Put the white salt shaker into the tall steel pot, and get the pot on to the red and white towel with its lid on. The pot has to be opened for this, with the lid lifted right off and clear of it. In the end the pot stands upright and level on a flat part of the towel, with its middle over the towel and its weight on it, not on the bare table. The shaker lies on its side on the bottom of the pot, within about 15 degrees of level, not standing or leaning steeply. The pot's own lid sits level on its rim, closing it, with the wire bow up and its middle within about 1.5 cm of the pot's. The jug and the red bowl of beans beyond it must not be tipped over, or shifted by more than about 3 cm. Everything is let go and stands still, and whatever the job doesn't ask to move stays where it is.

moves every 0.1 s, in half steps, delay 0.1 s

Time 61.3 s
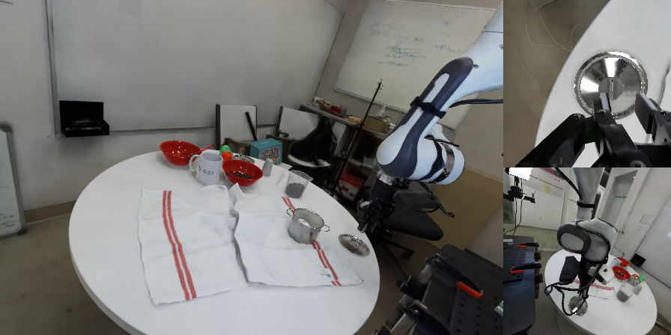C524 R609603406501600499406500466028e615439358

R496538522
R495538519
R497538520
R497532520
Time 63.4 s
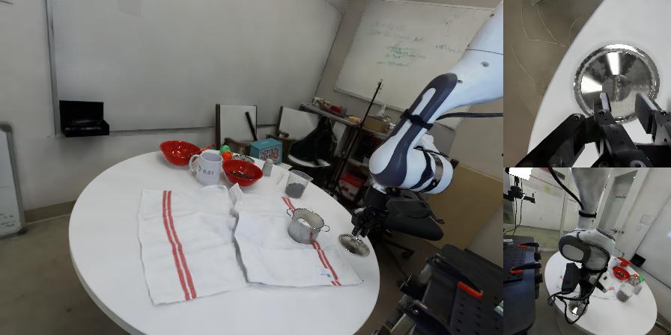C524 R608610409500600500406500465028e616445363

R501496498
R499496498
R499496498
hold
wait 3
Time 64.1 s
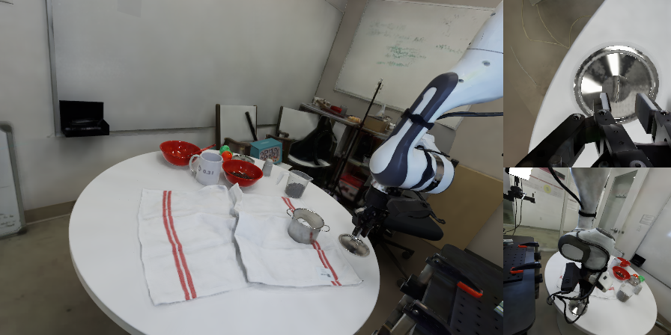C524 R608610409500600500406500465028e616445363

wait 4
R502514501
R502522501
R502530501
R501532502
R499536504
R498536508
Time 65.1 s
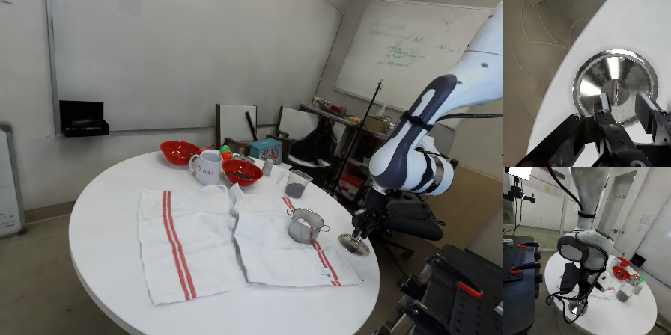C524 R608611408500600500407500464028e615446364

R497536510
R494538513
R494536513
R494532513
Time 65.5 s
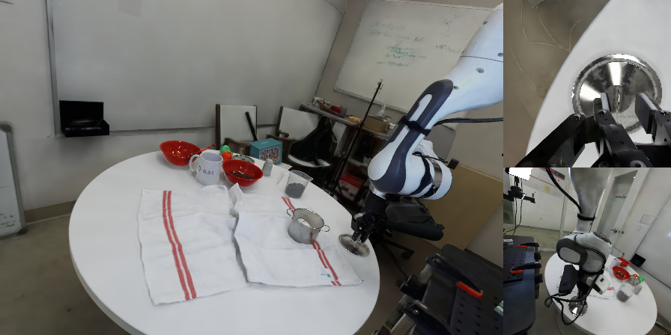C524 R609614407500600500407500464028e615448365

R496526514
R496522514
R497518512
R497518512
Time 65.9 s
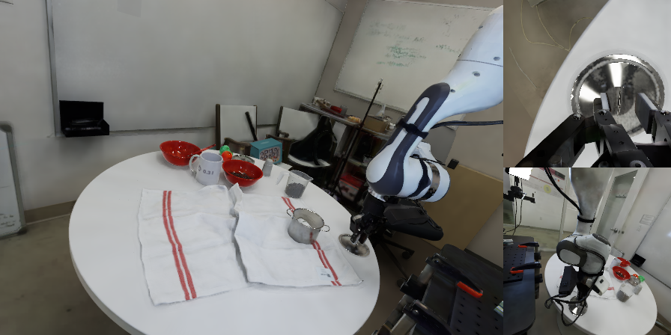C524 R608615408500600500407500464028e615450366

R497518512
R497516510
R498512508
R499508504500500500472
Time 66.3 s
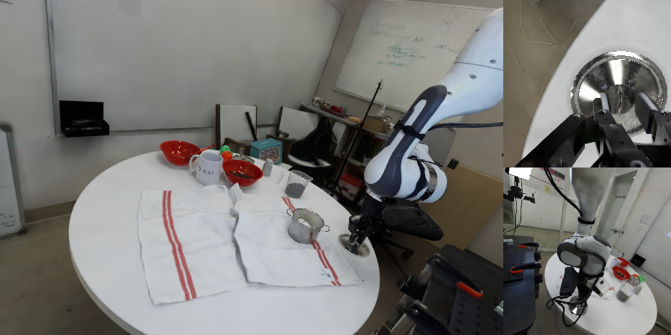C524 R608617409500600500407500464028e615451367

R499502502500500500472
R500498500500500500475
R501496498500500500485
R501496498
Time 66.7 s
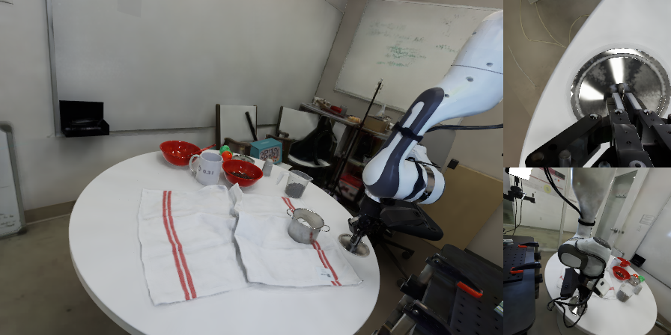C524 R608617409500600500407500464002e615452367

R501496498
R501496498
R501496498
R501496498
R501496498
R501496498
R501496498
R501496498
R501496498
R501496498
R501496498
R501496498
R501498496
R501498496
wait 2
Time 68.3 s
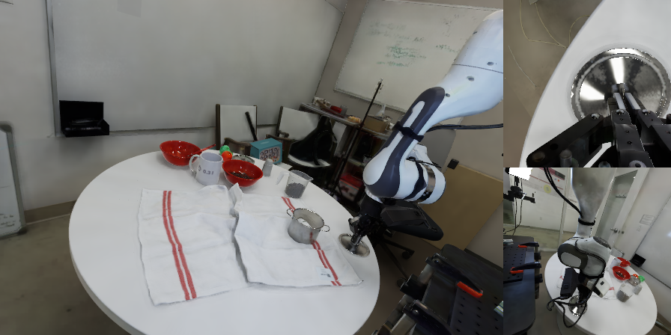C524 R608617409500600500407500464002e615452367

hold
hold
R500478500
R500458500
R500418500
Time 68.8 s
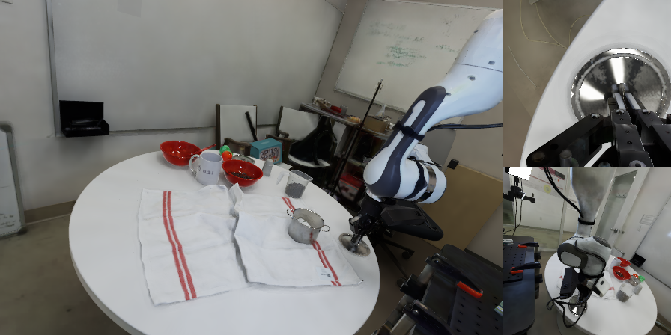C524 R608615409500600501407500464002e615449365

R501386498
R479372492
R458370488
R430406483
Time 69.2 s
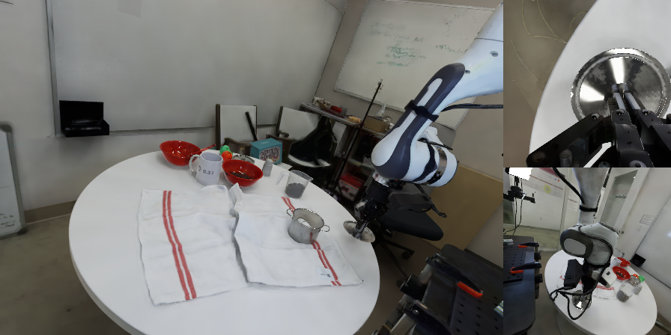C524 R606600411499600502407499464002e615439358

R410444480
R410476480
R419498486495502496497
R434504492497504495497
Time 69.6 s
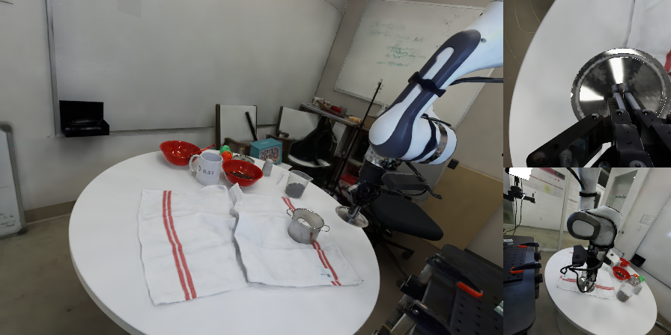C524 R593592408498600501407499463002e611432350

R446506502497504495497
R452506508
R459508512
R472508513
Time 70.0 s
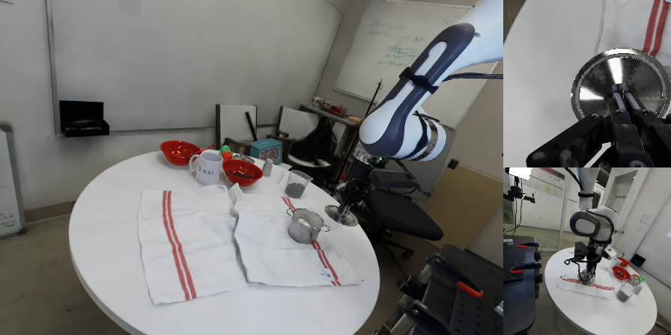C524 R585592406499600501407499464002e606432348

R476510512
R478512513
R476514512
R474514512
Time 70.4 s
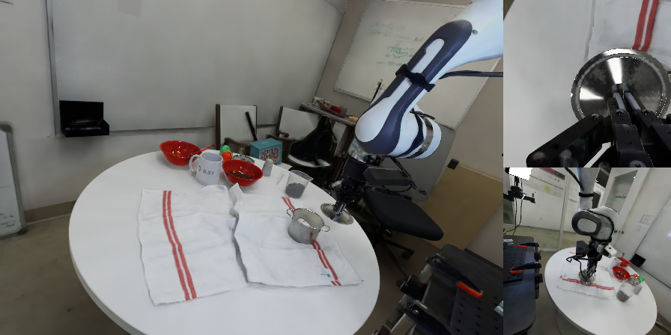C524 R581591406499600501407499464002e604432348

R474514512
R477514510
R482514512
R489514511
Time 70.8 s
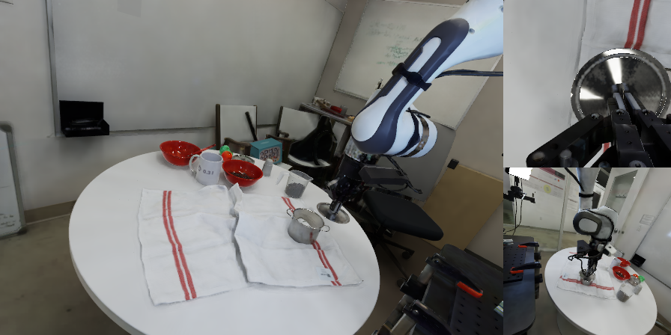C524 R579591406499600501407499464002e603433347

R492514512
R495514511
R493514511
R493514511
R493514511
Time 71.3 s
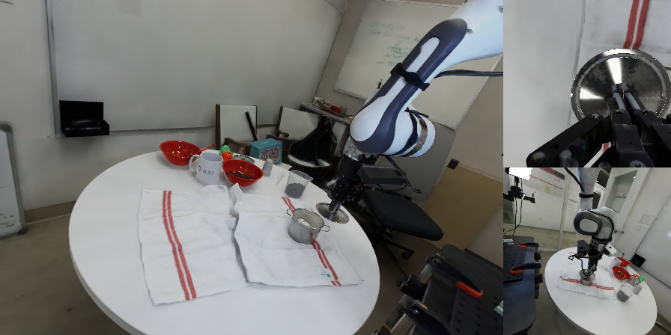C524 R578591407500600500407500464002e602433347

R494510507
R497506503
hold
hold
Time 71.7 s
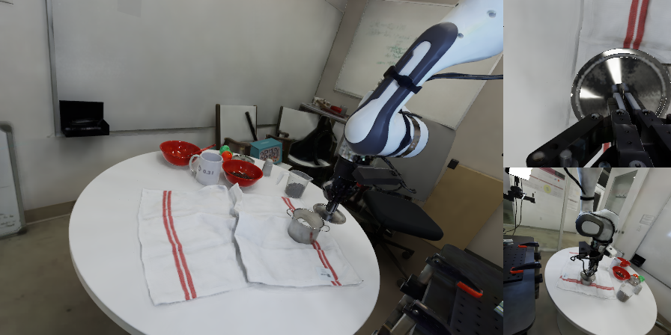C524 R577593408501600500406501465002e600435348

hold
hold
hold
hold
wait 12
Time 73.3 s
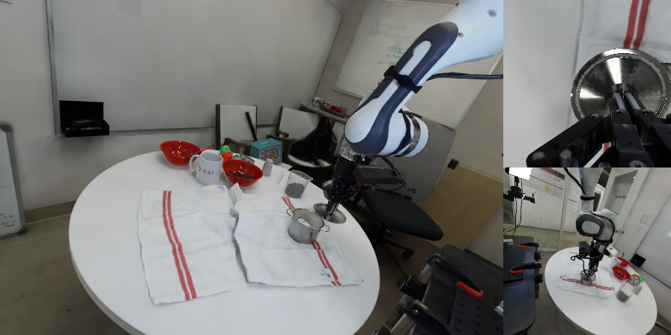C524 R577593408501600500406501465002e600434348

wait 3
R481504501
R462506502
R441512503
R432514504
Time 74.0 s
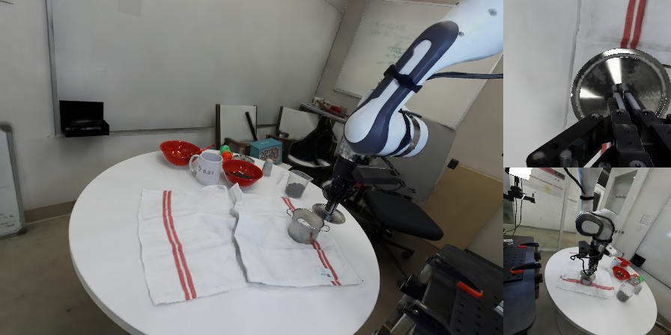C524 R575593407500600500407500464002e600434348

R434520507
R444524510
R461526512
R475532514
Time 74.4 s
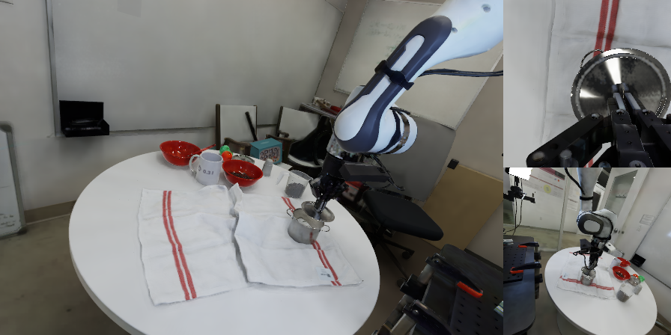C524 R566592406500600500407500464002e596435346

R484536514
R486540513
R484540512
R484534512
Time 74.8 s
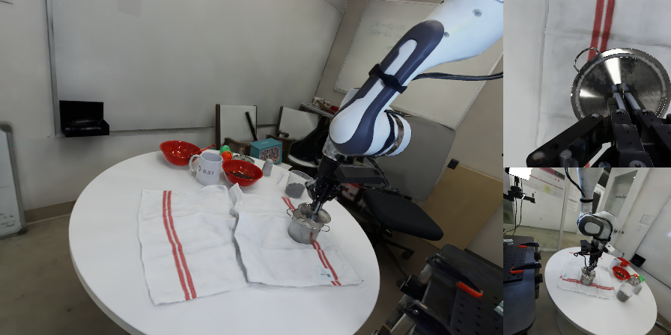C524 R565595406501600499407500464002e595437347

R486526513
R488522513
R488518513
R488518513
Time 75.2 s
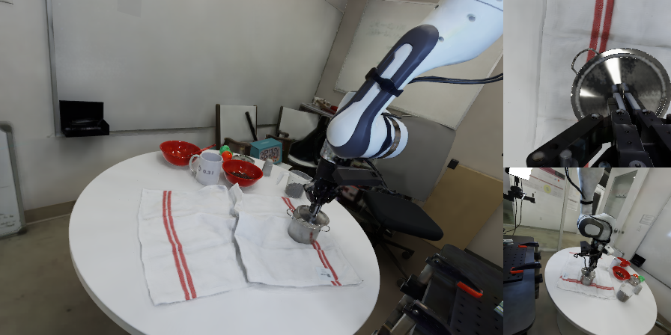C524 R565596406501600499407500464002e594439348

R488518513
R491522512
R494526509
R496524505
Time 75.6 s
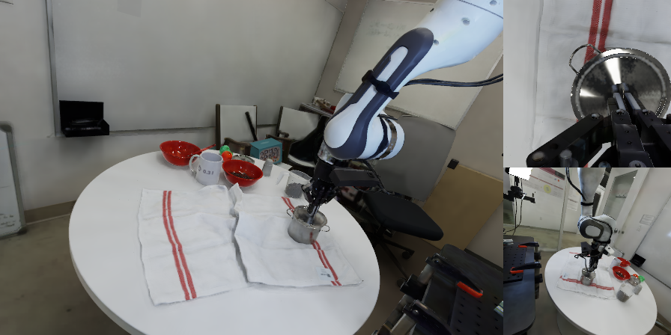C524 R564598407501600499407501464002e593440349

R496516505
R497508503
R497504503
R498504501
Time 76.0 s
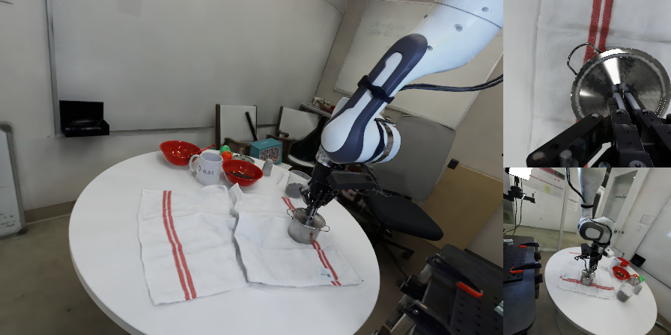C524 R564600407501600499407501464002e592442350

R498504501
R498504501
hold
hold
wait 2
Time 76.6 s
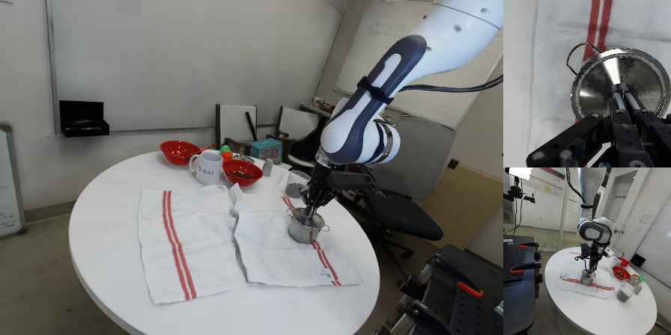C524 R563600408501600500407501465002e592442350

R502500501499500502523
R502500501500500500523
R502500501500498500522
R502500499500498500512
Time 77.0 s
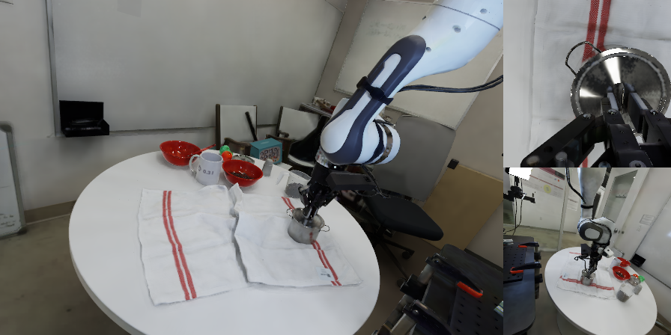C524 R563601408500600500406500465018e592442350

hold
hold
hold
hold
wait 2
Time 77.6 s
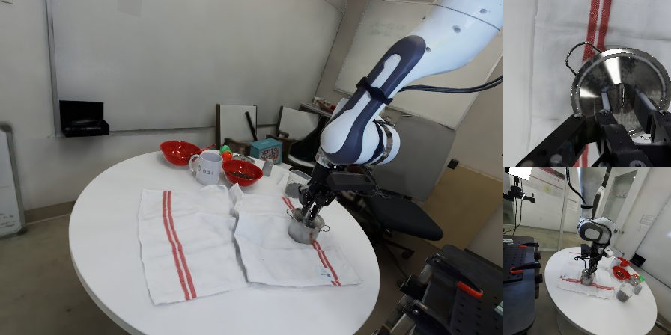C524 R563601408500600500406500465026e592442350

hold
hold
R502474499500500500524
R502448499500500500524
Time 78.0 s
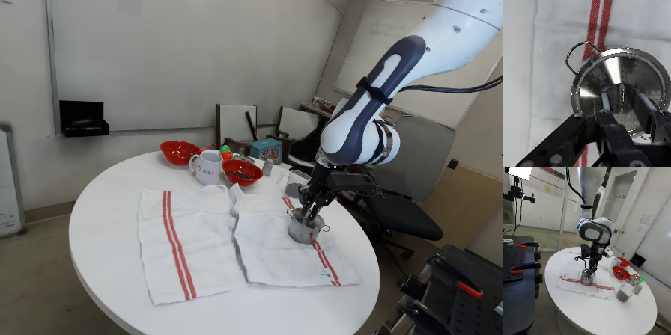C524 R563601408500600500407500464028e592442350

R502404499500500500520
R505366495498500499511
R507362489
R509372484
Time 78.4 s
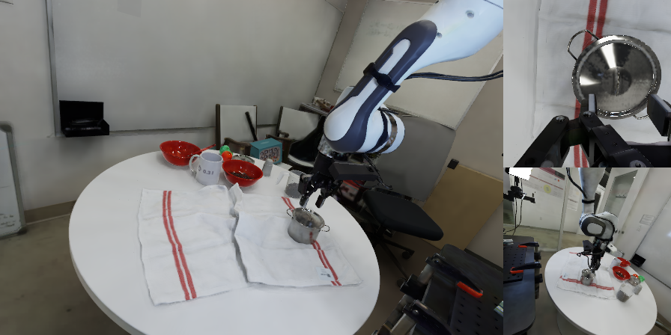C524 R562589410499600501406499465050e595436346

R512414478
R513450476
R514476479
R513488483497502495500
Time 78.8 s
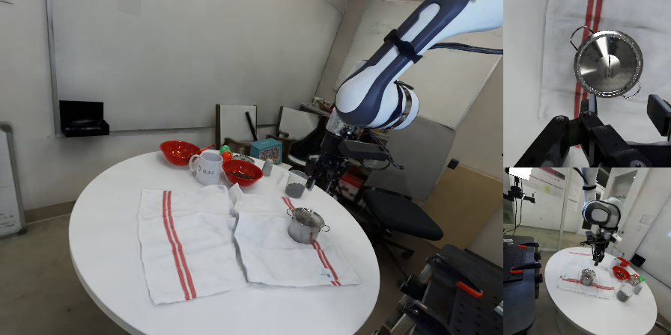C524 R562579409498600501407498464050e599429340

R510488486
R509488490
R505486491
R502488492
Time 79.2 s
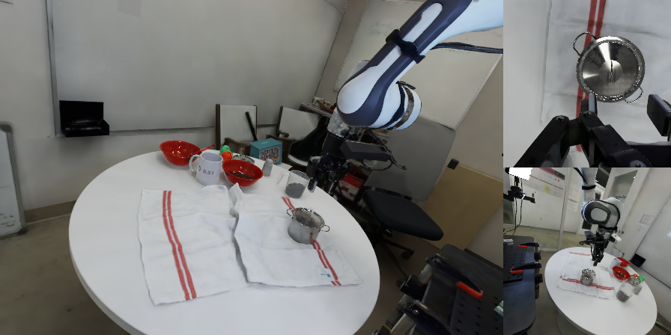C524 R563579408499600500407499464050e599429340

R502490494
R501496496
hold
hold
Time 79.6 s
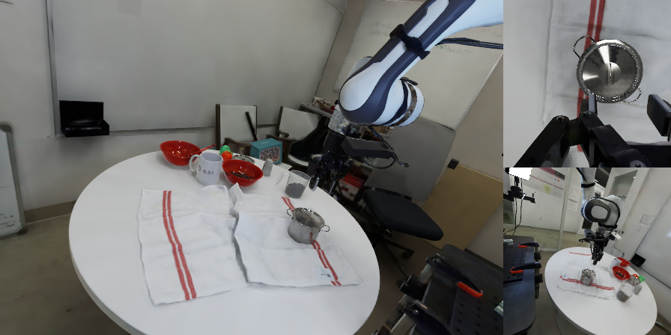C524 R564578407500600500406500465050e600427338

hold
hold
R499502504
R499502504
R499502504
R499502504
R499502504
R499502504
hold
hold
hold
hold
R499502504
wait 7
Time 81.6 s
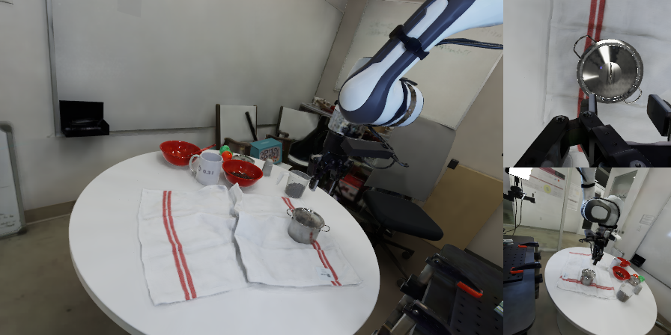C524 R563578408500600500406500465050e600428339

hold
hold
hold
hold
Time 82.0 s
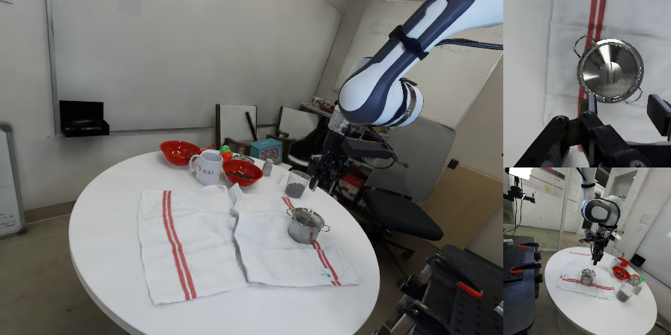C524 R564578408500600500406500465050e600428339

done
